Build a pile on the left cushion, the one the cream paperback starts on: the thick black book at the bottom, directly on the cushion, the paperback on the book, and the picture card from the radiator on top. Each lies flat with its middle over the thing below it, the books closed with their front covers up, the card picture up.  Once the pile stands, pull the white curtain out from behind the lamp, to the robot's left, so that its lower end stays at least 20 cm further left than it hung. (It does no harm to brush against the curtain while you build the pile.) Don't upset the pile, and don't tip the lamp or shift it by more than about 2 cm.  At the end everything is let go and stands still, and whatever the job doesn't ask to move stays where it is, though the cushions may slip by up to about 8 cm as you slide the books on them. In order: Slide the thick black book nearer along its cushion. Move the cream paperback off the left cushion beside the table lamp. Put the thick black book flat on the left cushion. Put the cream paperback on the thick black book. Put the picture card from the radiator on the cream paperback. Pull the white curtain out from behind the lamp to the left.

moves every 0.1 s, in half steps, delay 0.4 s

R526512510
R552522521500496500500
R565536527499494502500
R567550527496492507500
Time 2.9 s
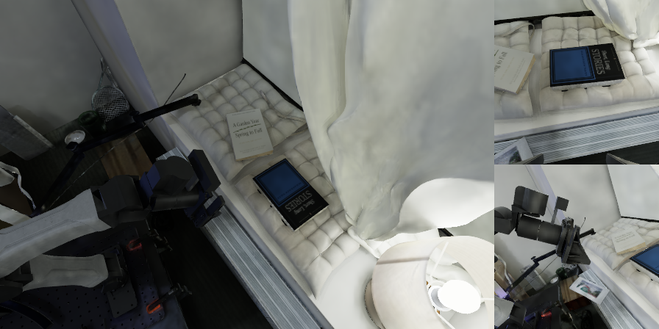C560 R478663314565568535548500412074

R570550524498492508500
R570542524499492504500
R570542524499492504500
R571546527499492504500
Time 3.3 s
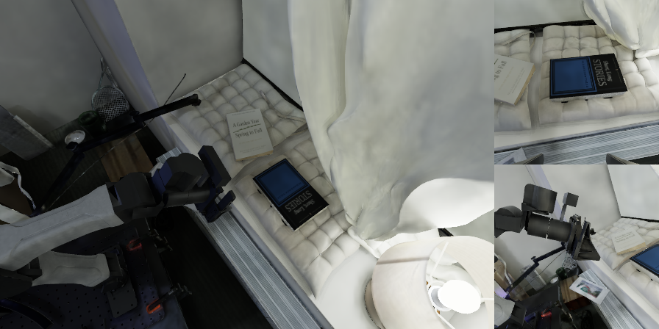C560 R485664317566565537549500413074

R569546526499492504500
R570550524498492506500
R572550525498492506500
R572546525499492504500
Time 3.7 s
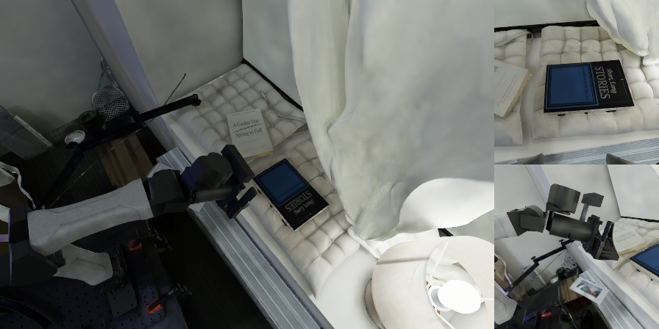C560 R498670322565565539552500415074

R570550524499492504500
R570550524499492504500
R568550524499494504500
R546544514498494506500
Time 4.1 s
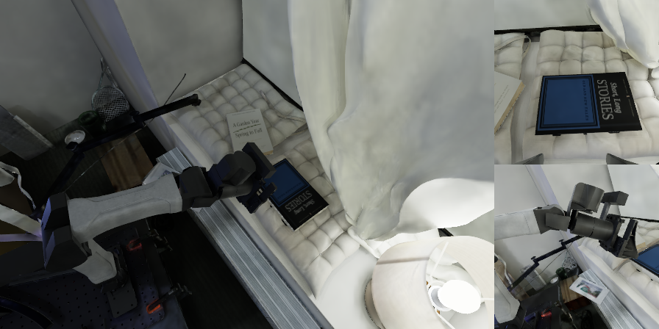C560 R510675327563565541555500416074

R539542510498496506500
R537536510499496504500
R536538507498496506500
R530544505498496508500
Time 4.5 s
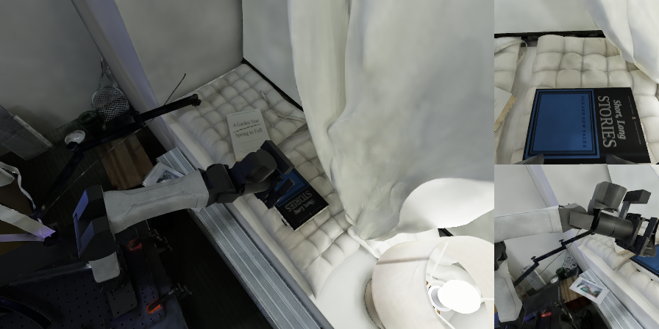C560 R520680332562565543558500418074

R525544502498498508500
R519542500498498508500
R517542499498498508500
R517542499498498508500
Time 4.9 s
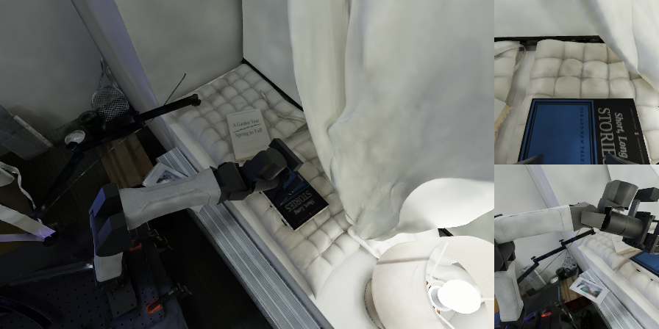C560 R526681335562564545559499419074

R517542499498498508500
R515542499497498510500
R509540497497498510500
R504538493497500510500
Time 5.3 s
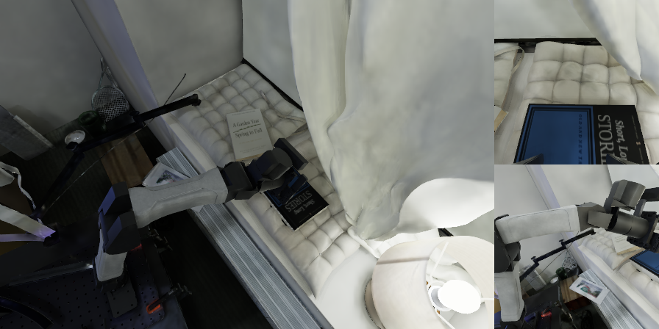C560 R529682336562564546560499420074

R502538492498500508500
R502538492498500508500
R501538492497500510500
R500534494498500508500
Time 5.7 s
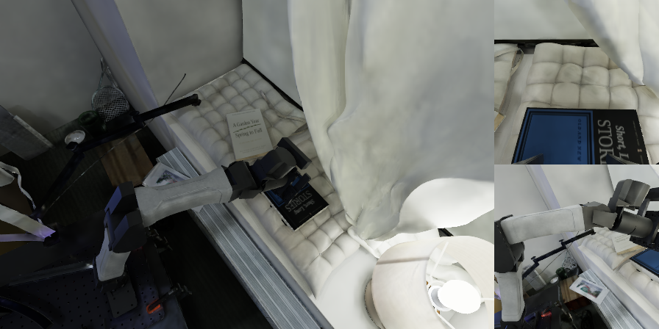C560 R531683337562564546560499420074

R499522496
R500508500
hold
hold
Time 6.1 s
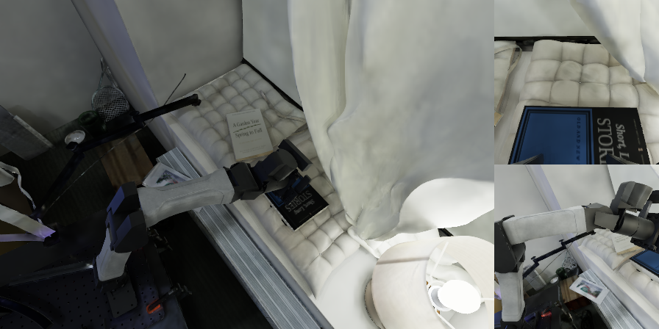C560 R532684336561565546560499420074

R526506510504500495500
R557508520507500490500
R574512525511500487500
R578512525512500487500
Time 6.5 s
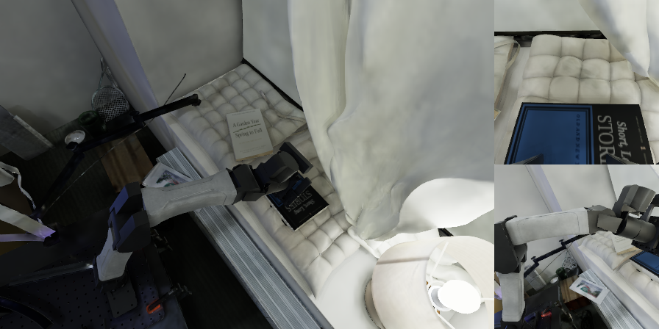C560 R532687336560566545560500420074

R579506527512500487500
R579500529513500485500
R578500531514502483500
R578504531516502484500
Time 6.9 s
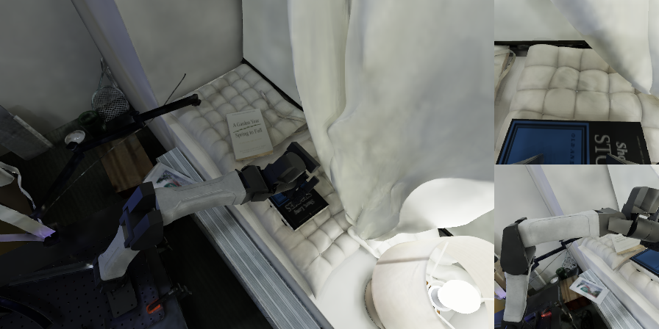C560 R539689338562562547561500421074

R571506527515502486500
R550526520508502494500
R531542514
R519556512501502504500
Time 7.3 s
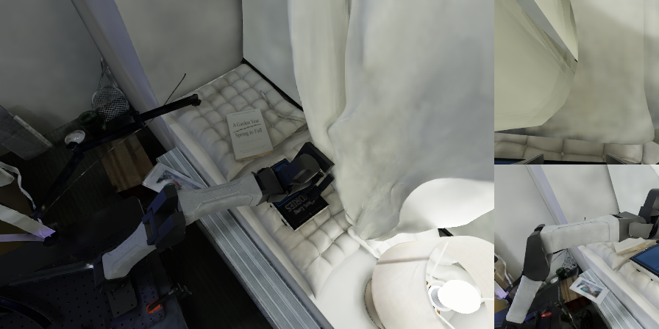C560 R554691343568553551561499421074

R513564511500502506500
R508544509
R500522506
R483516495495500509500
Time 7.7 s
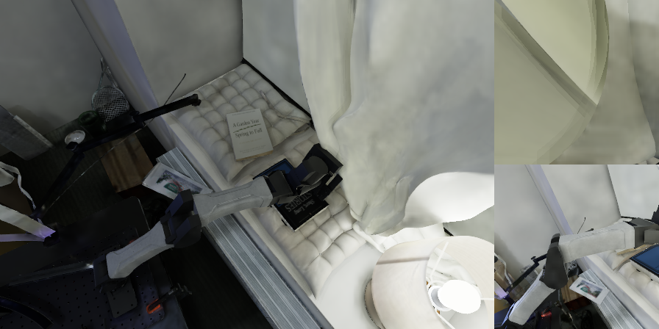C560 R563697346570548553561499421074

R466516483491500516500
R452516474486500523500
R439516466481500526500
R439514462481500526500
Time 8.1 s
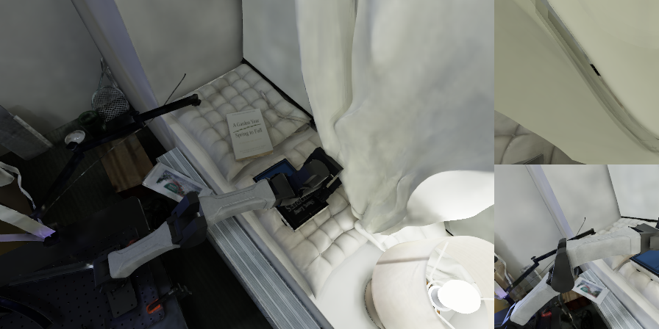C560 R564702347570549553561500421074

R439512460481500526500
R456510467486502519500
R460508466491502510500
R461506465492502506500
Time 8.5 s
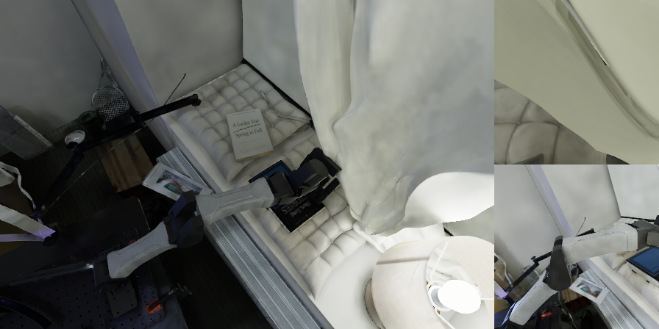C560 R559702345565557551561501421074

R456508461491502508500
R466508468494502506500
R470508469494502506500
R472508470494502505500
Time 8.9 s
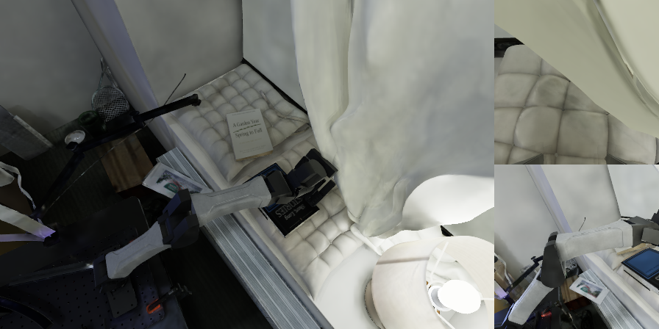C560 R553702342560563549562502422074

R470508469494502506500
R468508469494502506500
R468508469494502506500
R468508469494502506500
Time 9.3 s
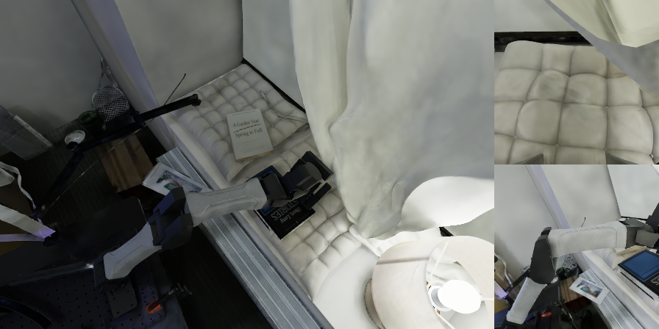C560 R550702339560563549562501422074

R475508473494502505500
R480506477494502505500
R481508479494502505500
R481506479494502505500
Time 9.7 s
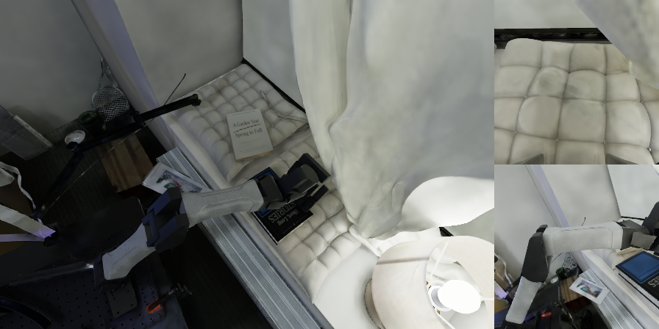C560 R548702338560564548562501421074

R481506479494502505500
R481506479494502506500
R486508483494502505500
R492506487
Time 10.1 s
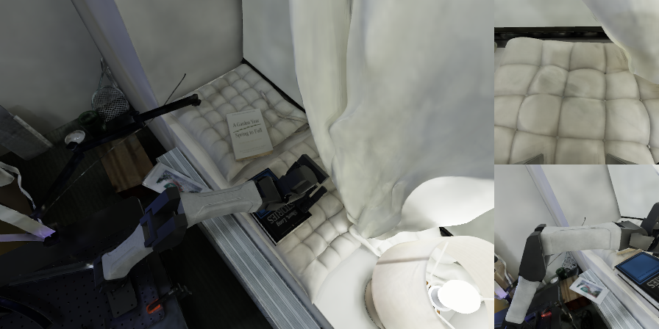C560 R547702337560564548562501421074

R495506490
R497504495
R499504496
R499504496
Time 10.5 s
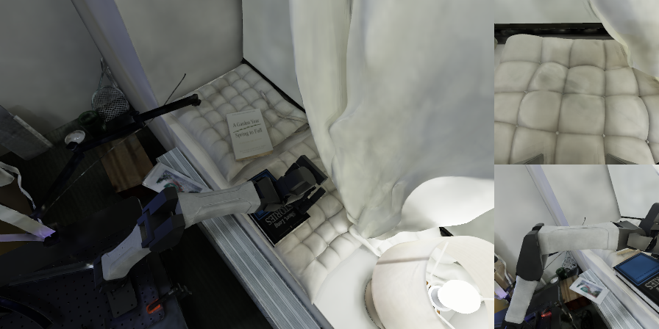C560 R545702336559565548562501421074

R499504496
R501502496
R501502496
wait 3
R508492502
R514482509
R523444514504500493500
R536410524511498485500
R520398548515500480500
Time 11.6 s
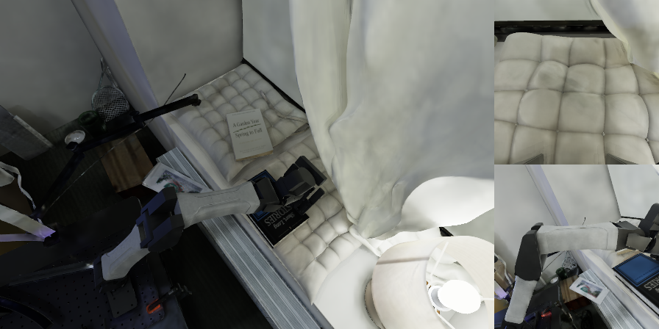C560 R544702335559566547562501421074

R497400570517500480500
R464420581515500486500
R445416596515500486500
R436410603517500485500
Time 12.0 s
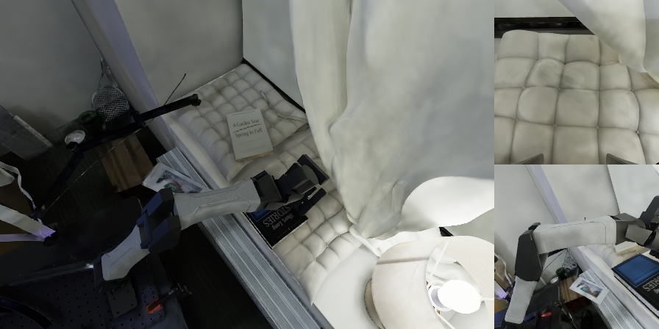C560 R543699333557570544561501421074

R436412602517502485500
R438420591517506486500
R439428586516506488500
R441432588516506488500
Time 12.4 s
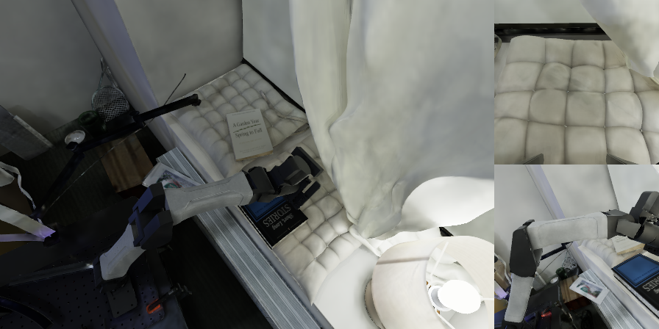C560 R538694338559568542559498420074

R441434595518506489500
R443434593519506487500
R446438598521506488500
R449442601520508490500
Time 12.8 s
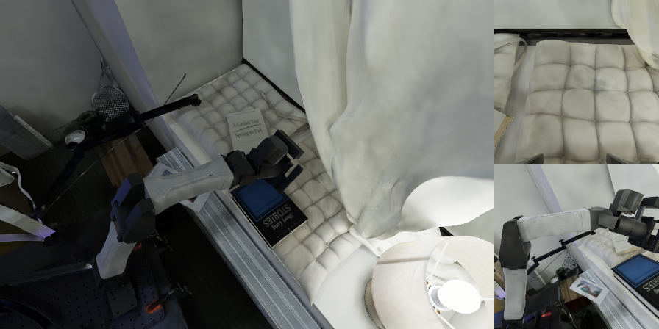C560 R527690347561568541558497419074

R453446601520508490500
R456452606520508490500
R461458609520506490500
R466462613519506491500
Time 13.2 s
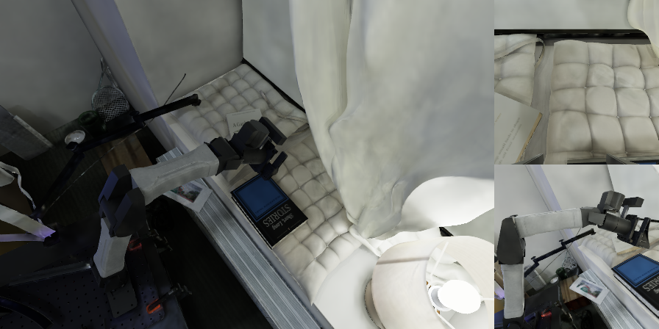C560 R519689356563567539557495418074

R471472619521506492500
R470486621519506493500
R468496616518506497500
R476492597518504497500
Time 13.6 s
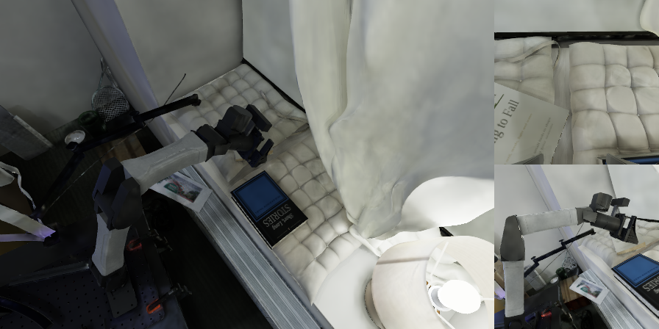C560 R510688368566565537554494416074

R480484588520504496500
R484478583520504496500
R484478583520504496500
R480482584520500496500
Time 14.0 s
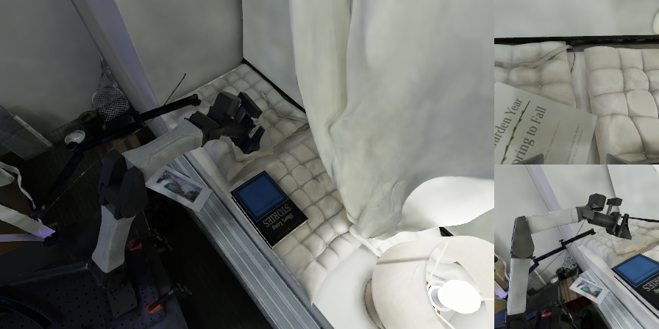C560 R505689380568564536552493415074

R477484579520500498500
R479484573520498498500
R484482570520498498500
R484480570520498498500
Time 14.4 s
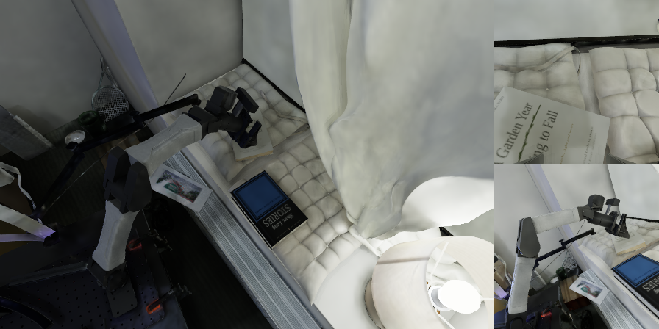C560 R504690385570563534549492413074

R482482570520498498500
R480482569520498498500
R479484565518496497500
R483482560520496498500
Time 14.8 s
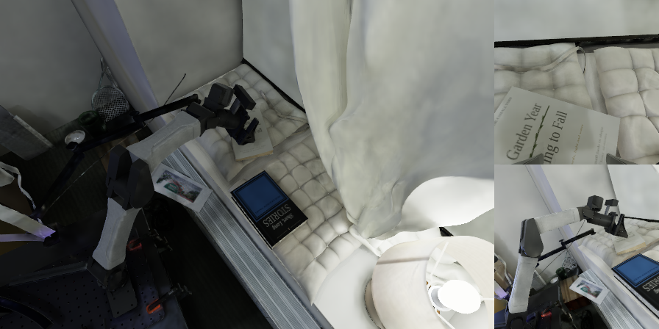C560 R502691388570563533548492413074

R486482557519496500500
R487482555519496500500
R487480555520496498500
R488482553520496498500
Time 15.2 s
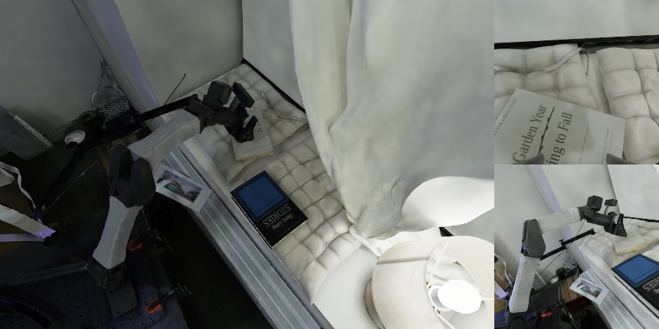C560 R502691391571563533548492412074

R486484546515496499500
R488490532510496501500
R495494517506498502500
R500500506
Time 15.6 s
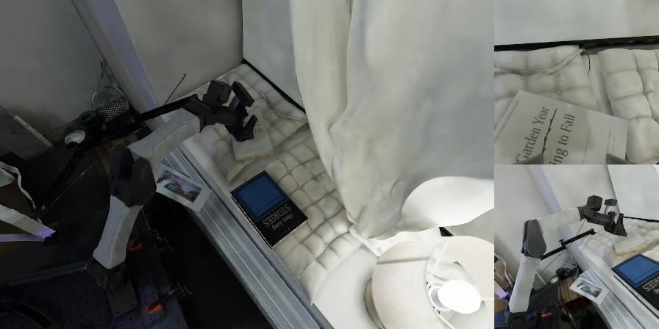C560 R501690392571562534547494412074

hold
hold
hold
hold
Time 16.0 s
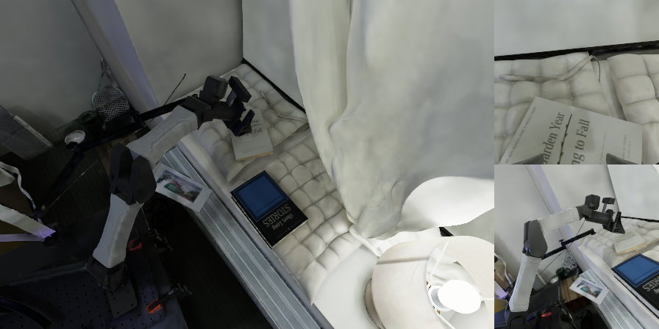C560 R500688397571560538548498412074

hold
hold
hold
hold
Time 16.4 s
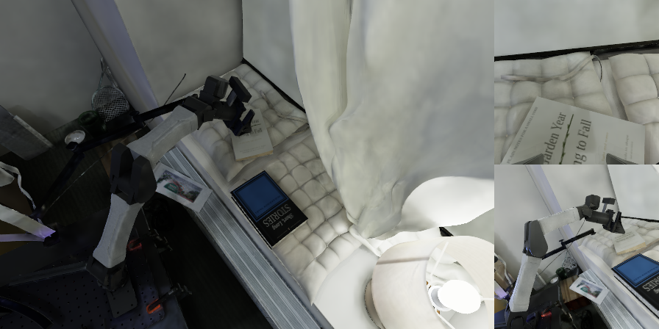C560 R500689398570560538549499413074

R530504499504500495500
R561508500506500489500
R580514498507498485500
R573516487502500488500
R574514484500500487500
R578508493502498486500
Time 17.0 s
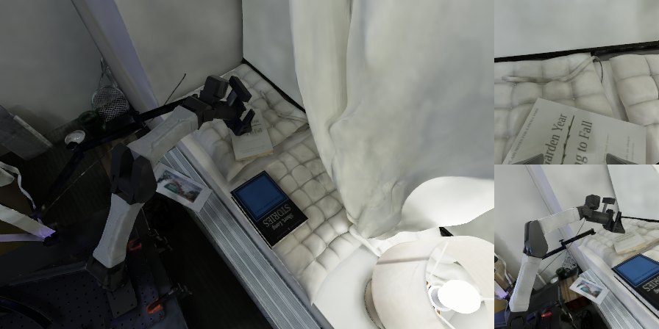C560 R501688399571558540549500413074

R585504497505496483500
R569504495504498487500
R568518490501498490500
R571528495502498488500
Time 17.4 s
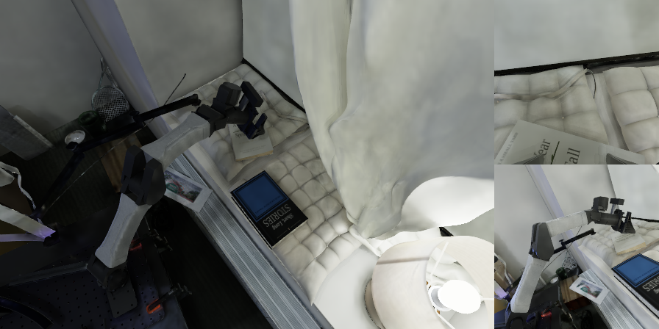C560 R513692398575552541548500412074

R557524499503498490500
R537544495
R525554500496498499500
R514538502
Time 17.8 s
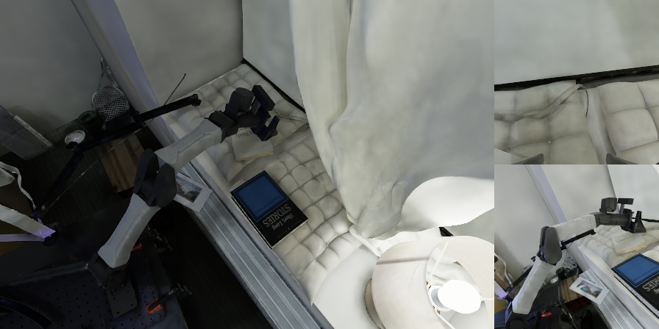C560 R525694399578545543548500412074

R509522499
R486510491494500506500
R464512487489500515500
R447512481486500523500
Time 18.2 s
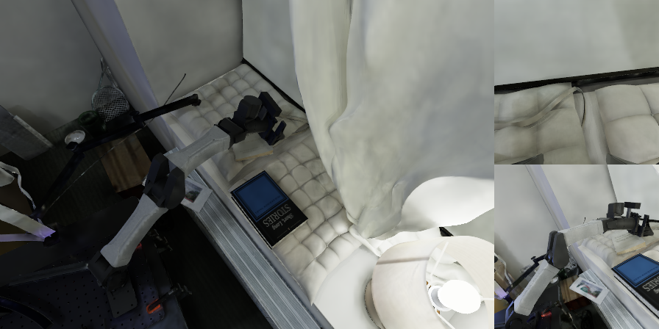C560 R530701399579543543548500412074

R436510476484500524500
R429512480483498526500
R421512485483496526500
R415510490486496523500
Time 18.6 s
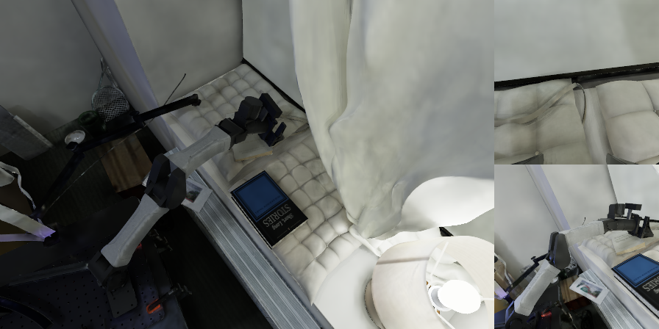C560 R530702399578545543548500412074

R412508493488494517500
R413508491492494512500
R418508493493494508500
R429508492494496506500
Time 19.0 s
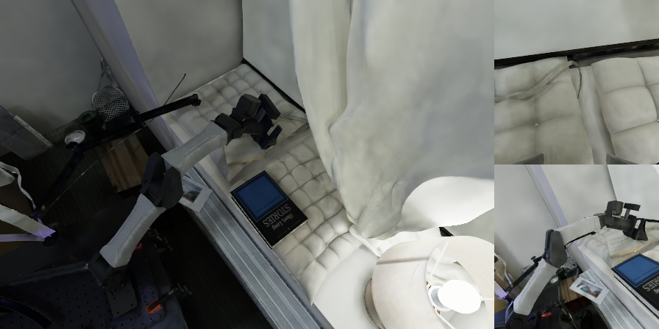C560 R522703394572559537546500411074

R446508491494496506500
R452508491494496505500
R455508490494496505500
R453508489492496504500
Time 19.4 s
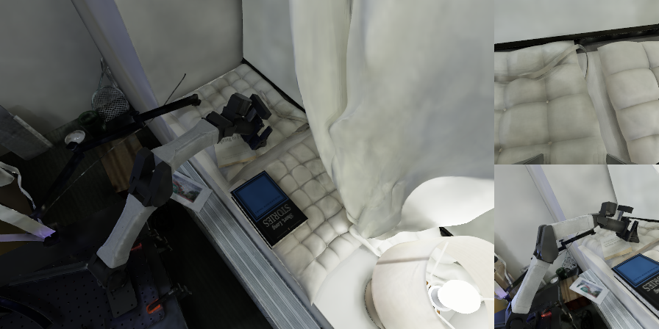C560 R512703393568563536547500412074

R453508489492496504500
R453508489492496504500
R453508489492496504500
R457508491493496502500
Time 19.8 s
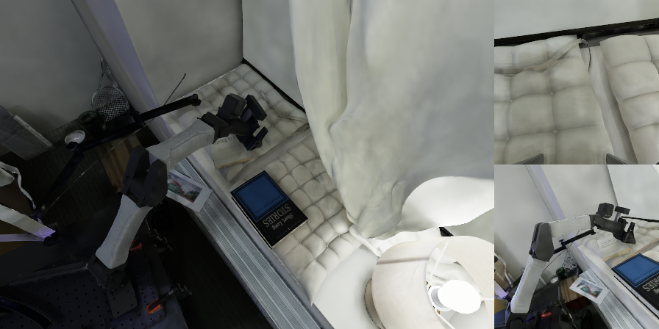C560 R509703392567564537547501412074

R463508490493496502500
R465508491493496502500
R469508492492496504500
R469508492492496504500
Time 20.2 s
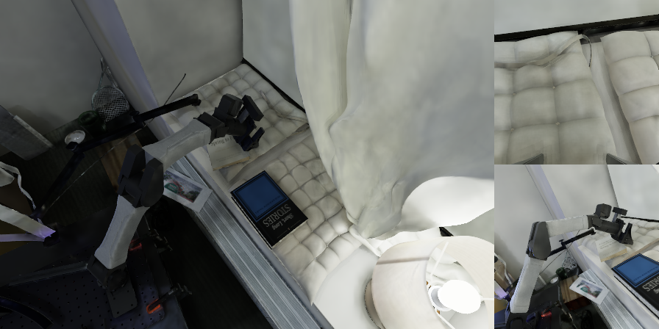C560 R506703391567565536547501412074

R471506493493496502500
R471506493493496502500
R475508494495496503500
R483508495495496503500
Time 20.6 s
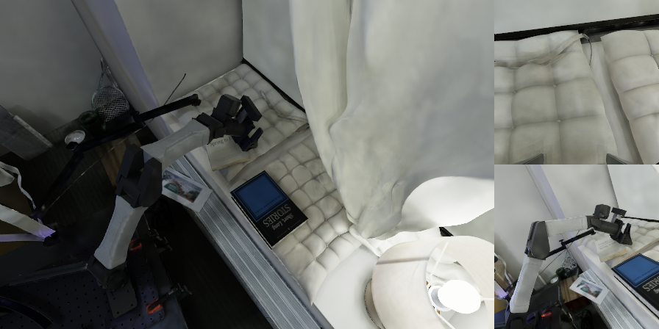C560 R505703391567564536547501412074

R491508495
R497508497
R497506497
R499506497
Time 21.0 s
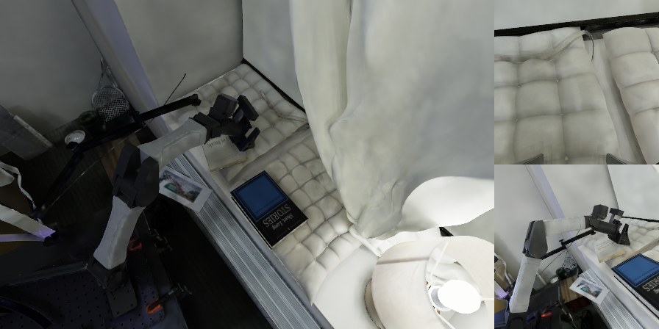C560 R503703391567565536547500412074

R499504496
R499504496
R501504496
R501504496
R501504498
R501504498
R503504499
hold
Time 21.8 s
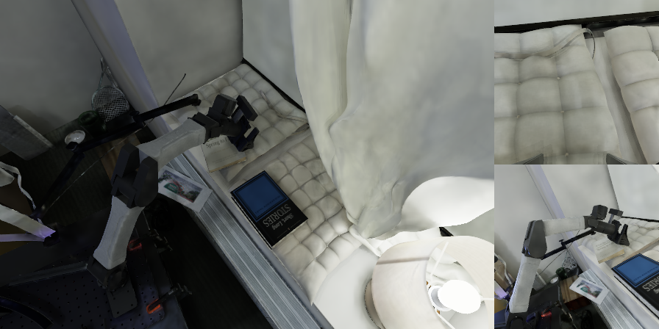C560 R501703391566566536548499412074

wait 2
R510492501
R518482504
R527442508504500493500
R539406516513502485500
R520392515528508484500
R501384511541514482500
R471390491550522487500
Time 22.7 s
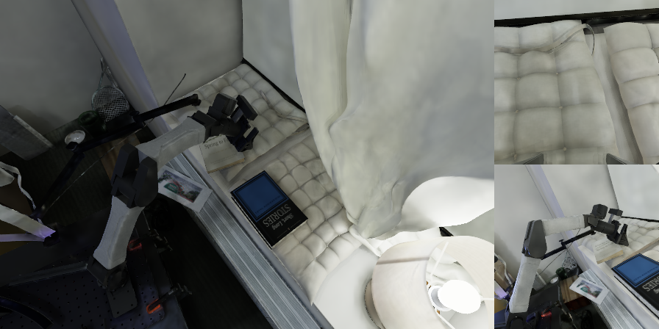C560 R500703389564569534549497413074

R453382483558526489500
R462388494553526492500
R460394494555526492500
R457404491559530493500
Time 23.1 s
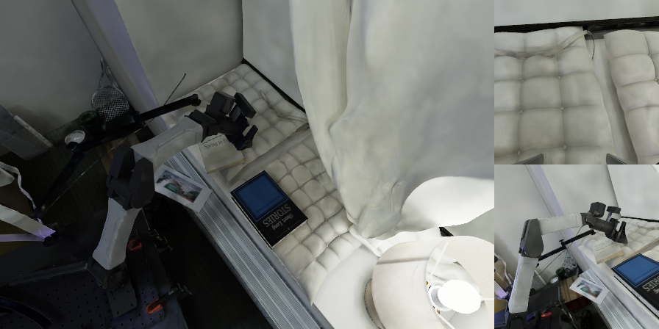C560 R499699388566566537550499413074

R466420487550528495500
R461418490554528496500
R455416490560530496500
R469422490551526497500
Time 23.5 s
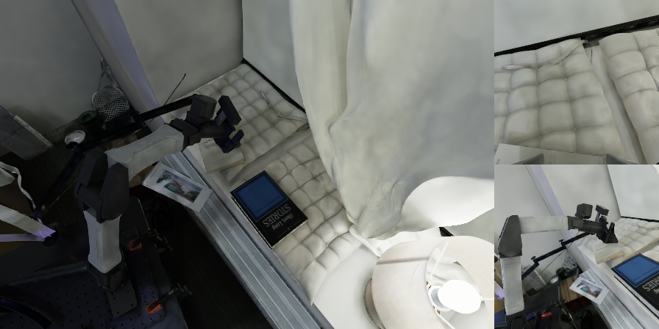C560 R489691385570557543544514411074

R468426496554526500500
R462432494563528501500
R444444491566530504500
R437448495569530507500
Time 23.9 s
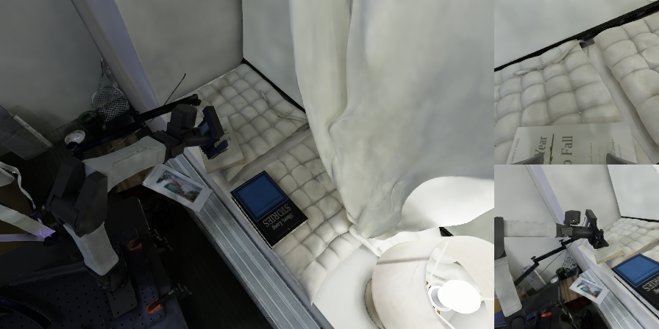C560 R478689381573551546536529411074

R440450496570532510500
R444450493572534510500
R450452493574534511500
R452454493574534511500
